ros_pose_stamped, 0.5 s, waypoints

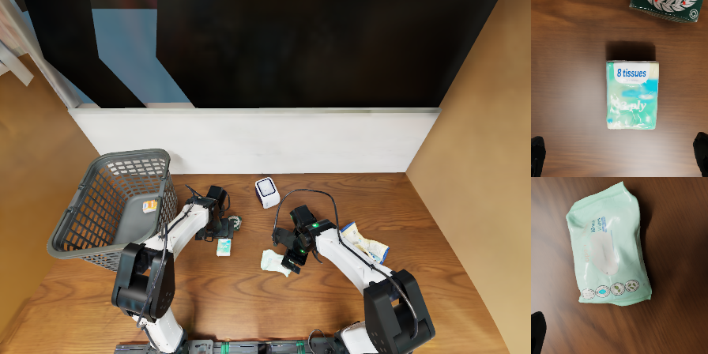R 275 -103 104, 14 28 -95, 91 -42 1, 97. L 346 166 111, 13 0 -99, 1 -100 0, 86. Camera -40 -1 871, 67 -2 -74, -2 -100 1
right_pose: {position: {x: 0.2749, y: -0.1035, z: 0.1039}, orientation: {x: -0.832, y: -0.533, z: -0.133, w: 0.081}}
right_gripper: {position: 0.0969}
left_pose: {position: {x: 0.3457, y: 0.1661, z: 0.1105}, orientation: {x: 0.998, y: 0.005, z: 0.067, w: 0.002}}
left_gripper: {position: 0.0862}

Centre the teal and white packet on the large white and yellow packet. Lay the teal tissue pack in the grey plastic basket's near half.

right_pose: {position: {x: 0.2724, y: -0.0890, z: 0.1063}, orientation: {x: -0.792, y: -0.587, z: -0.137, w: 0.093}}
right_gripper: {position: 0.0978}
left_pose: {position: {x: 0.3432, y: 0.1565, z: 0.0888}, orientation: {x: 0.999, y: 0.002, z: 0.052, w: -0.002}}
left_gripper: {position: 0.0857}
